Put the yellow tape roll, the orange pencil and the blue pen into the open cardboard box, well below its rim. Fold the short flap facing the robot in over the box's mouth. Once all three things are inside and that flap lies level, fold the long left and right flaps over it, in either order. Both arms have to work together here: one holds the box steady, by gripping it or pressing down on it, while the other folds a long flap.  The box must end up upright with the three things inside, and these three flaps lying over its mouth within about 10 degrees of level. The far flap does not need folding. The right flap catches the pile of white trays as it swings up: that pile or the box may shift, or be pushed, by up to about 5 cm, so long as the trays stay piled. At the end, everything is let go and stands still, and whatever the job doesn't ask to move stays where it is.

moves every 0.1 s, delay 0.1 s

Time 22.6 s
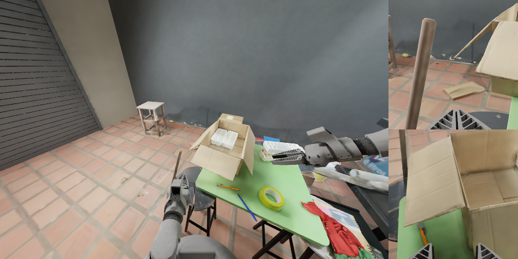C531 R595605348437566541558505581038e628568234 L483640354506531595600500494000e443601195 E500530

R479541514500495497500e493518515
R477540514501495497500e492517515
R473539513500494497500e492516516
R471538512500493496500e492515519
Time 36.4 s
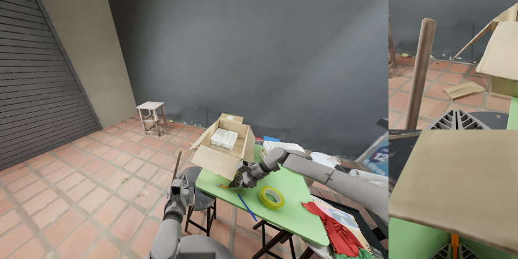C531 R555667352449585512522500597004e620580260 L483640354506531595600500494000e443601195 E500530

R495471475
R491471458
R493471451499502500500
R500500500500500500500
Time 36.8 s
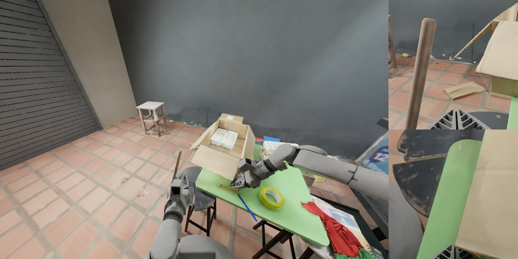C531 R550652343448584514524498597000e626571255 L483640354506531595600500494000e443601195 E500530

R500500500500500500500
R487483505502502504500
R497494492
R501503496
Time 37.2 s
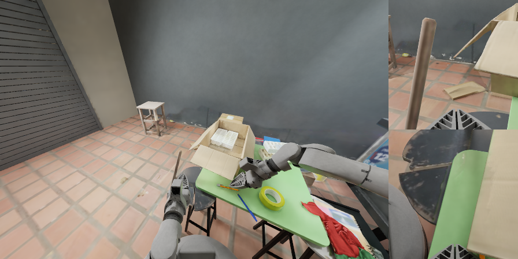C531 R550650342447584515524498597000e628567252 L483640354506531595600500494000e443601195 E500530

Re502494501
Re502494501
R500496503
R499498501
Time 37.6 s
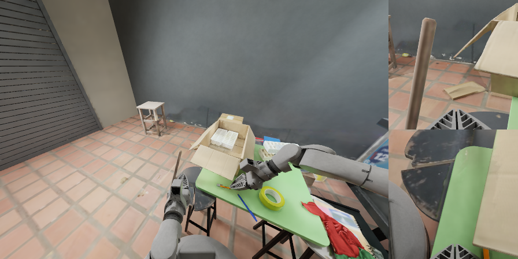C531 R550650341448584515524498597000e628566252 L483640354506531595600500494000e443601195 E500530

hold
hold
hold
hold
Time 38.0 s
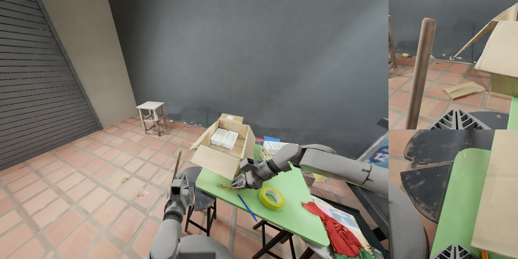C531 R550650341447584515524498597000e628566252 L483640354506531595600500494000e443601195 E500530

hold
R500503504500501501500e498507500
R502509515501504503500e492521498
R507519524501508504500e484537494
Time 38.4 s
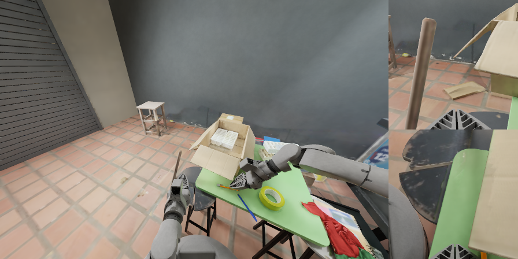C531 R550651343447583516526498597000e627568252 L483640354506531595600500494000e443601195 E500530

R510529522500511505500e479545489
R512533513498511505500e478542486
R509528503497508504500e483529488
R503515499498504503500e492513493
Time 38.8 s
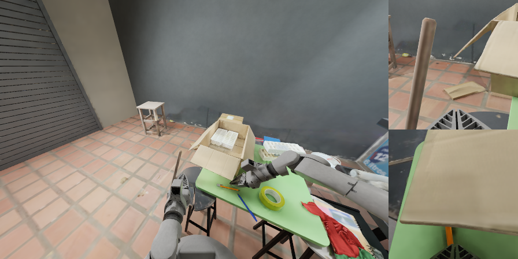C531 R555660351445580524538499592000e621582249 L483640354506531595600500494000e443601195 E500530

R501504499
hold
hold
hold
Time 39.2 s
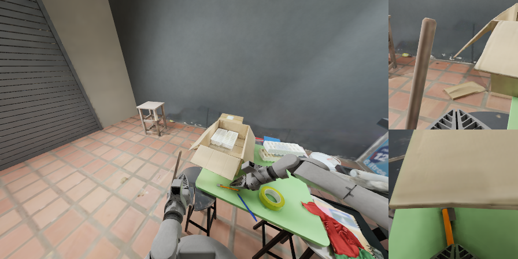C531 R555662351444579524540500592000e619584248 L483640354506531595600500494000e443601195 E500530

R500501500500500500540
R498501499500500500540
R498501500500500500528
R498502500500500499506
R498502500
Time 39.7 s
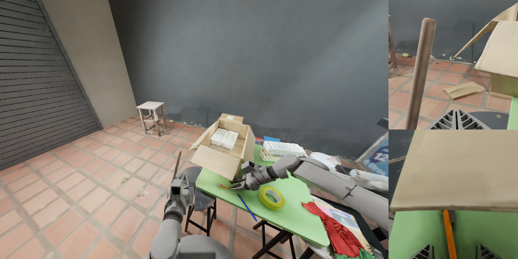C531 R555662351444579524540500592038e619585248 L483640354506531595600500494000e443601195 E500530

R498502501
R498502501
R499502501
R500502501
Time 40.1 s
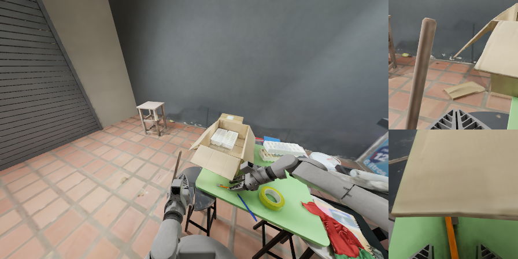C531 R553663351444579524540500592039e619585248 L483640354506531595600500494000e443601195 E500530

R500503501
R499503501
R499503501
R500503501
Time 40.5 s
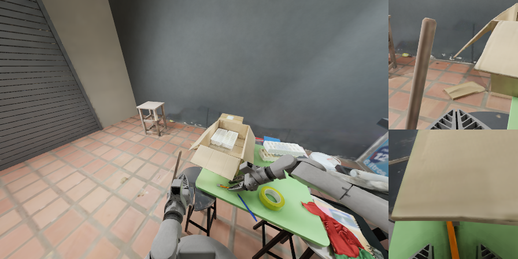C531 R553663351444579524540500592039e618585249 L483640354506531595600500494000e443601195 E500530

R500503501
R499503501
R500502502
R500503502
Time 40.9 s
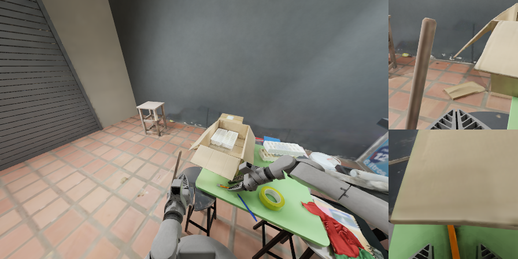C531 R552664351444579524540500592039e618586249 L483640354506531595600500494000e443601195 E500530

R501503501
R501504501
R501504501
R500504501
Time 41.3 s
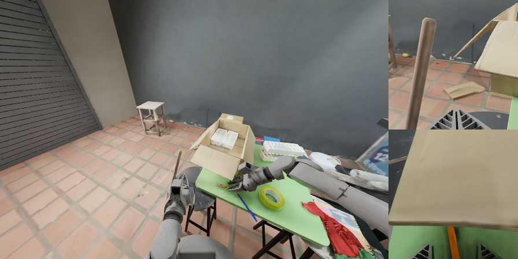C531 R552665351444579524540501592039e617586249 L483640354506531595600500494000e443601195 E500530

R500503501
R501503501
R501503501
R501503501
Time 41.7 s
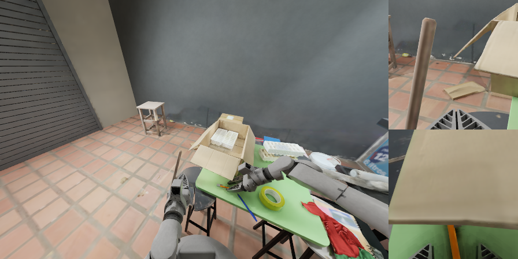C531 R551666351444579524540501592039e617587249 L483640354506531595600500494000e443601195 E500530

R501503501
R501503502
R501503501
R501503501
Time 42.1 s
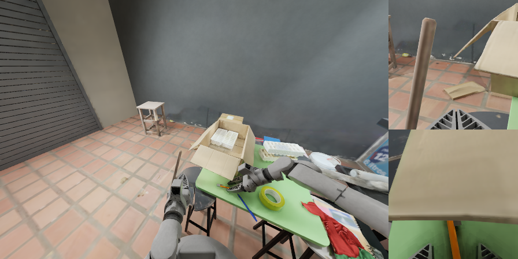C531 R551666351444579524540501592039e617587249 L483640354506531595600500494000e443601195 E500530

R501503501
R501504500
R501504500
R500500500
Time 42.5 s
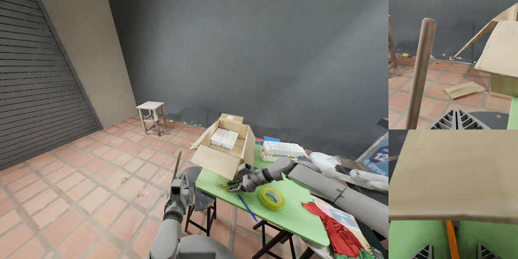C531 R551667352444579524540500592039e617587249 L483640354506531595600500494000e443601195 E500530

hold
hold
hold
hold
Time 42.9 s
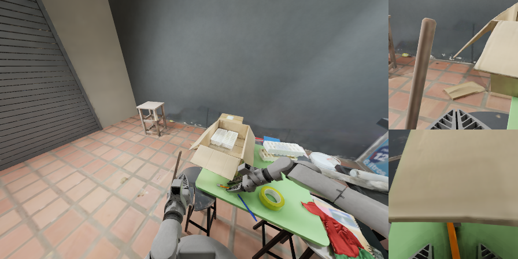C531 R551667352444579524540500592039e617587249 L483640354506531595600500494000e443601195 E500530

hold
hold
R500500500500500501461
R500500500500500501461
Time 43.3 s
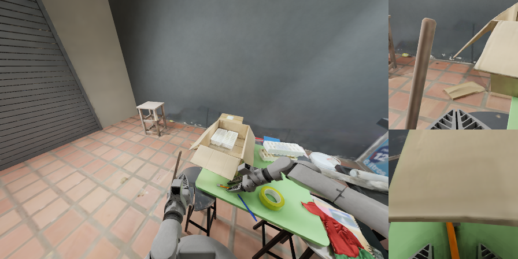C531 R551667352444579524540500592029e617587249 L483640354506531595600500494000e443601195 E500530

R500500500500500500481
R499500499500500500495
R499500499500500501495
R500500500500500501495
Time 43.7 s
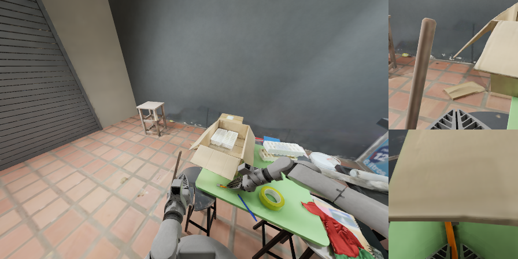C531 R551667352444579524540500592006e617587249 L483640354506531595600500494000e443601195 E500530

hold
hold
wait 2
R500495500
R500491500
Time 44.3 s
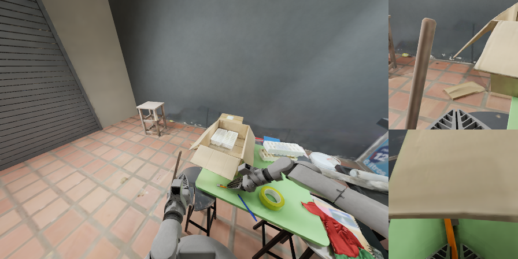C531 R551667352444579524540500592006e617587249 L483640354506531595600500494000e443601195 E500530

R500483497
R500478493
R500477480
R500478468
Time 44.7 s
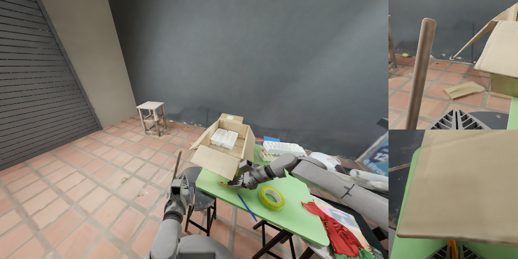C531 R551660352444579525540500592006e619585249 L483640354506531595600500494000e443601195 E500530

R499481460
R499482457
R499472465499502500495
R498463472499504502495e498502473
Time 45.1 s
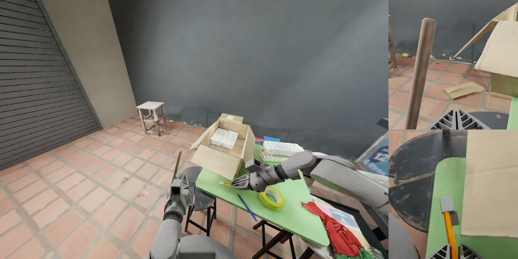C531 R552646341444578527541497591006e624578238 L483640354506531595600500494000e443601195 E500530

R497457486500506504495e494509483
R499452503502509505495
R501455522504511505495
R504458538506512506495
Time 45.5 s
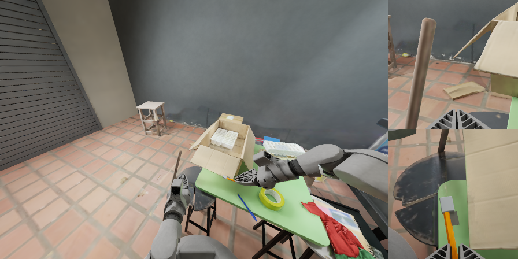C531 R552630338443576533548498587006e623579233 L483640354506531595600500494000e443601195 E500530

R507460549508513506495
R508463552508513506495
R507464552507513506495
R508463553507513506495
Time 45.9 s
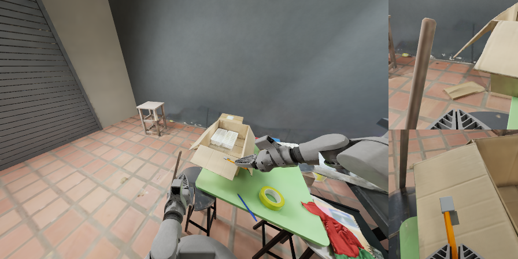C531 R555616354445568549563496577006e620584241 L483640354506531595600500494000e443601195 E500530

R508461553508514506495e491506532
R507461553508514507495e490505532
R508463553507513506495
R508462553507513506495
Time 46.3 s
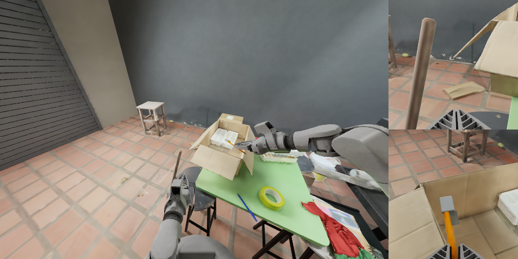C531 R558601377452558566579495561006e615588255 L483640354506531595600500494000e443601195 E500530

R507459553508513507495
R506460551508513507495e482502534
R505462550507512507495e485497532
R509461552508513506495
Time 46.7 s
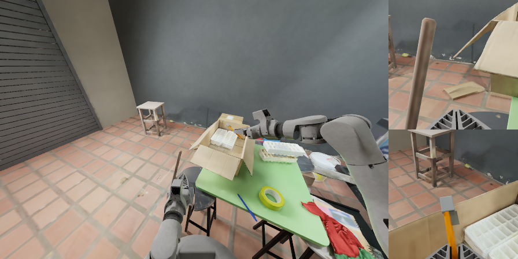C531 R562589397462548579589497545006e607591269 L483640354506531595600500494000e443601195 E500530

R503473532505507504495
R497486511502502503495e497498508
R500496502
hold
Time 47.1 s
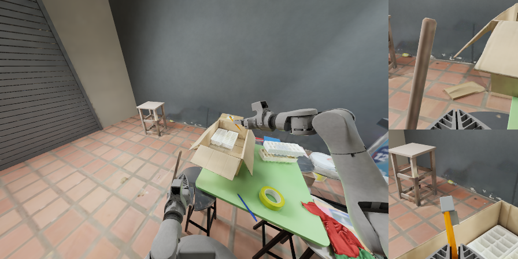C531 R563580408467542585593500537006e603590277 L483640354506531595600500494000e443601195 E500530

hold
hold
hold
R498504502e500500500
R494515508497500501495e497499504
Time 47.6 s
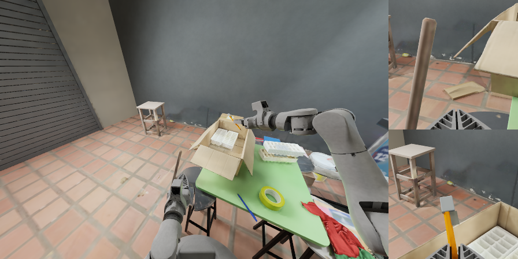C531 R563580408467541585593500537006e603590277 L483640354506531595600500494000e443601195 E500530

R491529516493500503495e493498511
R487539524491500504495e488497518
R482550527489500504495e484496523
R479559527487500502495e482493526
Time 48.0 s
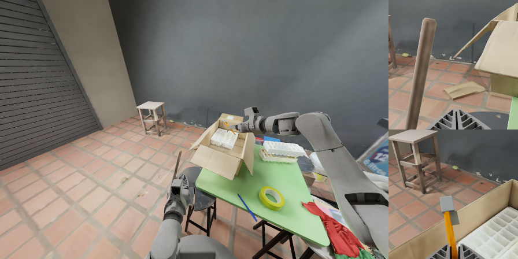C531 R559593413465548580593506537006e600590280 L483640354506531595600500494000e443601195 E500530

R480565526486501500495e481490529
R485567523486501497495e480488529
R493567519486502494495e480486529
R501562514488502492495e481485527
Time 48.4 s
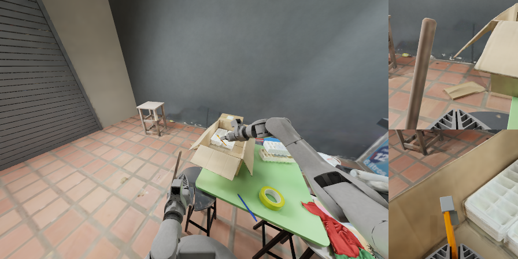C531 R550628421466567566593513535006e592587291 L483640354506531595600500494000e443601195 E500530

R512554511490503490495e484485523
R518545508492503490495e486485520
R523532507494503490495e488486517
R522520507496502492495e491488513
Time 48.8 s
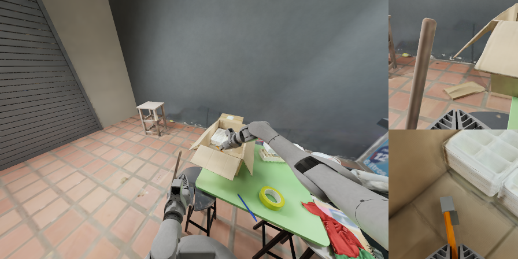C531 R554653423478581555595505530003e586582299 L483640354506531595600500494000e443601195 E500530

R515509506498501495500e495492509
R506500505e498496504
R501497503
R499497502
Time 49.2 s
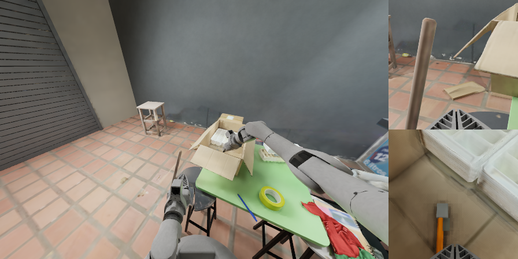C531 R559657424484584552596500529000e584579302 L483640354506531595600500494000e443601195 E500530

R499498501
R499498501
R500498501
R500498501
R500498501
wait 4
R501487499500500500520
R501475498500500500520
R504462485502499501516
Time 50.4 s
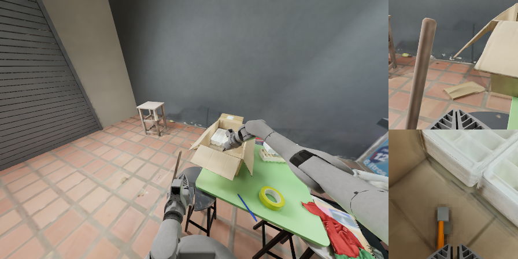C531 R559654424484584553596500529010e586579302 L483640354506531595600500494000e443601195 E500530

R508456473504497502500
R513462463504496501500e546501471
R514466461503497501500e547495470
R518462463504497501500
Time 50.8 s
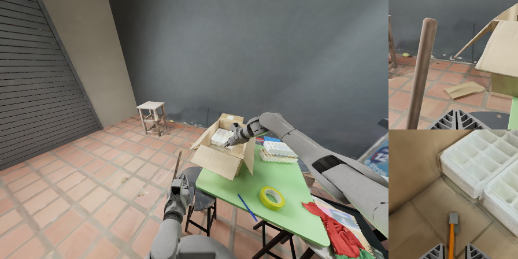C531 R560635415479580557594501533018e598578294 L483640354506531595600500494000e443601195 E500530

R518461462505497501500
R517469456505496501500
R517474454505495502500e553472443
R516477451506494503506e555460429
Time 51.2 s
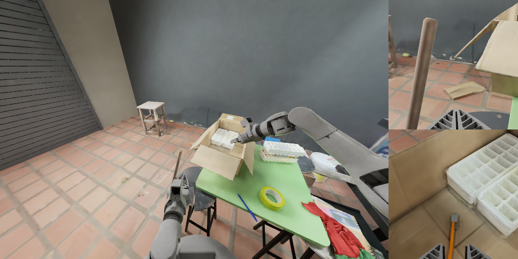C531 R565618403475574562593501537018e612575283 L483640354506531595600500494000e443601195 E500530

R523474452508494502506
R519487445506493502506
R515493437505491502500e498532430
R516489429507490504505e487554426
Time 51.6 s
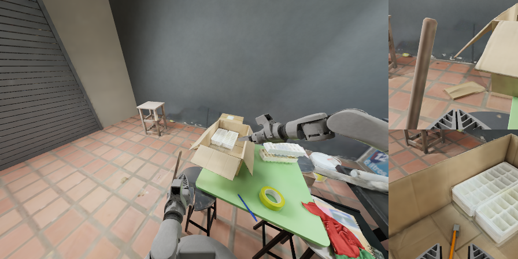C531 R571601389466563570590499544024e628563256 L483640354506531595600500494000e443601195 E500530

R525489421507491506500e483554416
R527501438502496505500e487536434
R518516459497500503500e492517460
R503516483497500501500
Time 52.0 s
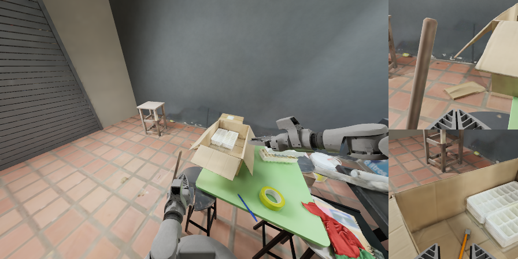C531 R577594371457554572585498552027e625575238 L483640354506531595600500494000e443601195 E500530

R498506496
R498501499
R498500499
R498500499
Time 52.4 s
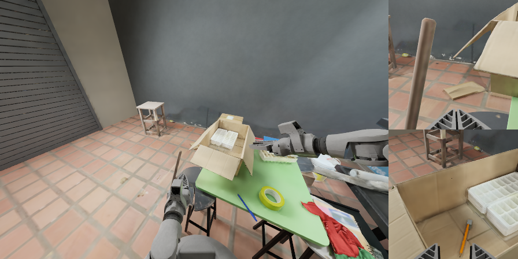C531 R577596368457555571585499552027e624577234 L483640354506531595600500494000e443601195 E500530

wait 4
R500521492497501499500e497504493
R501572470489505496500e490512474
R501625436481509492500e481519450
R500590448486506495500e485513462
R496589428484506494500e481508453
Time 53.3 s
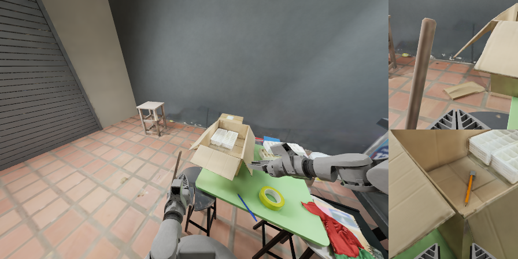C531 R577625354465568565588501547027e620581223 L483640354506531595600500494000e443601195 E500530

R496601404482508490500e473504438
R493571424486505494500e480501454
R495546435489505496500e482496461
R499534448492504495500e485495468
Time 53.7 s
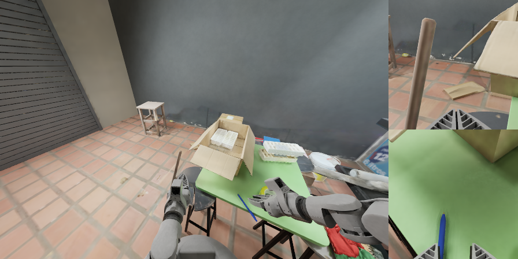C531 R575655326477582553592501539027e612583206 L483640354506531595600500494000e443601195 E500530

R497521464494502498500e490496479
R502506490
R502502498
R502502499
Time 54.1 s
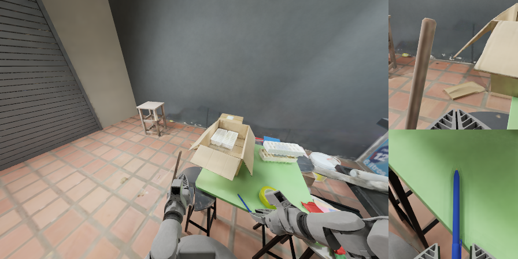C531 R573662315480585548593501537027e609582199 L483640354506531595600500494000e443601195 E500530

R502502499
R501501499
R502501500
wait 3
R500501500
R500502500
